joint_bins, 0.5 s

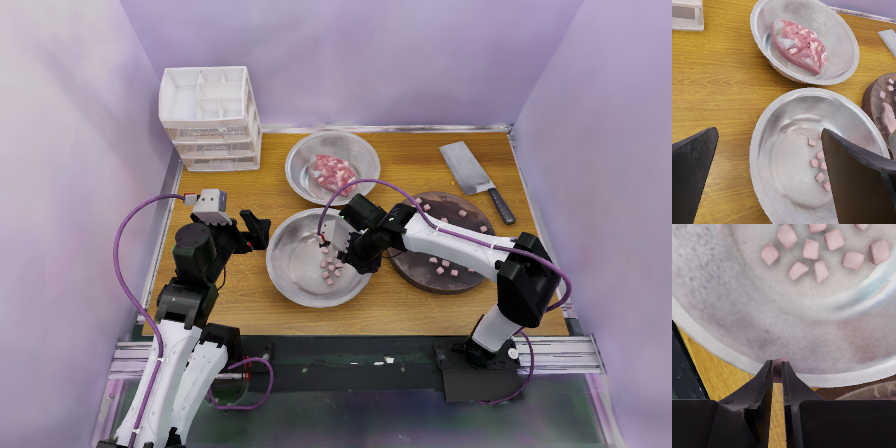R joints 52 95 71 -46 -12 -25, 195 -19 106, 3 40 -91, 98 -19 -5, 7. L joints -11 30 36 -19 4 -17, 250 236 247, 94 -25 -25, -17 -94 30, 86. Camera -169 45 965, 50 -1 -87, -1 -100 0

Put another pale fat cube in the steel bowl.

143 158 143 146 134 142 0 128 128 128 128 128 128 255
